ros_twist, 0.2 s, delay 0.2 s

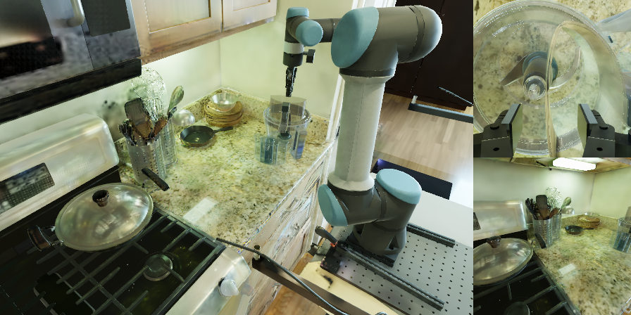R 508 -275 260, -1 1 -100, -39 92 1, 42. Camera -47 757 755, 51 -63 -59, -78 -63 0

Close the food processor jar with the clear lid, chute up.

twist: {linear: {x: 0.001, y: -0.001, z: 0.008}, angular: {x: 0.01, y: 0.01, z: 0.00}}
gripper: {position: 0.085}
